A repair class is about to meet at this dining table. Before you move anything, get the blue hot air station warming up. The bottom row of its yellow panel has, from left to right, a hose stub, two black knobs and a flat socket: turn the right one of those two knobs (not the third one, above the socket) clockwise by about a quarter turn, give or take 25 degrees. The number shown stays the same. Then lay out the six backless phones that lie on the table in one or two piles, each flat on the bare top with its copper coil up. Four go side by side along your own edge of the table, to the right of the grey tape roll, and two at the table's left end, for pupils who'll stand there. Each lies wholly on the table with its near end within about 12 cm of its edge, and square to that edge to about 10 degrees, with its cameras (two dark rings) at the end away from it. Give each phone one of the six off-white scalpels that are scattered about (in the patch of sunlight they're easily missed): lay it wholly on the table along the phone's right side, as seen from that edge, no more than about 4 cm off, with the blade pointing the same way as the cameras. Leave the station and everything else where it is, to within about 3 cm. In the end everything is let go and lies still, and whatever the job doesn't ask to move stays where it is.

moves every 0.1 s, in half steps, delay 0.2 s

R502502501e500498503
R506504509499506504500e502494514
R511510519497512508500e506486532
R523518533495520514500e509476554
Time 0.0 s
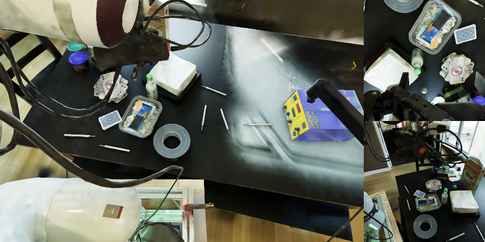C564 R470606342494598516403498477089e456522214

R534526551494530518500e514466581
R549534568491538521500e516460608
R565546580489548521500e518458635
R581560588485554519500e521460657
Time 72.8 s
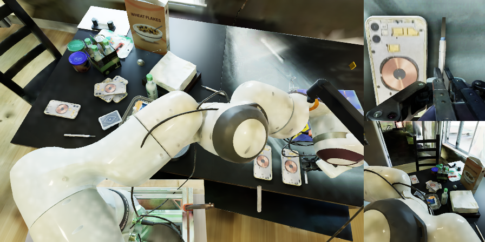C564 R636700294499600500599501483013e523595292

R501508496
R501508496
R502508497
R502506497
R501506498
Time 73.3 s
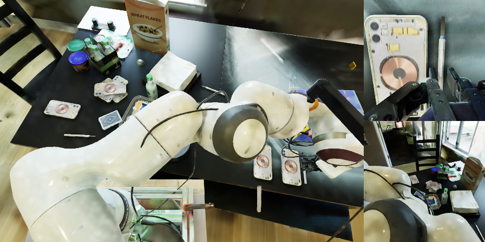C564 R636701294499600500598501483021e523595292

R501506498
R501504498
R499482504
R494460511
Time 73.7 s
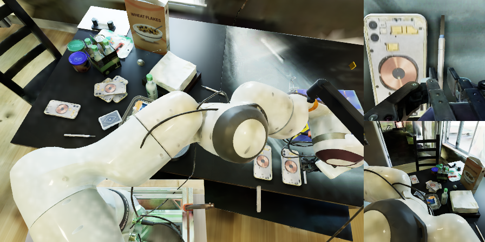C564 R636701293500600500598500483021e523596292

R460446542500494500500
R423436574502490501500
R379436602502478501507
R348440613503468502507
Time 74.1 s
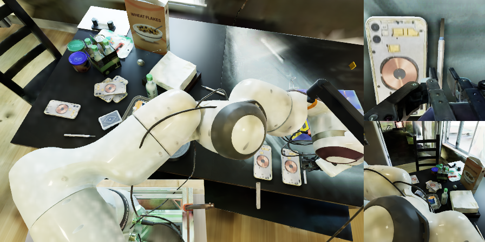C564 R635699295500600499599499484021e521593295

R328444610503458502512e366366606
R318448600503450502507
R317448594505444504511
R317448591505440506506
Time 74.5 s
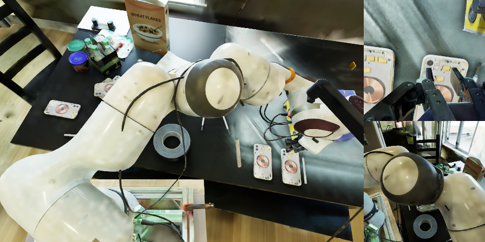C564 R619693314502600498600498501033e507582310

R323450596505436506512
R329452601505434506507
R339460611506432505512
R349466618506432505507
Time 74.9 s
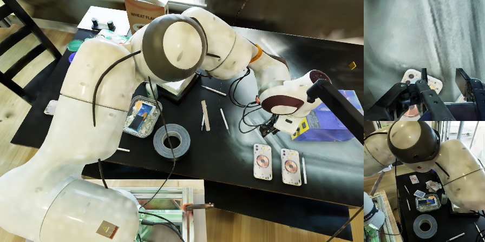C564 R595688330502600497595499532046e488569320

R366478629505432504510
R381488636505434504505
R397498641503438502500
R409506645503440502500
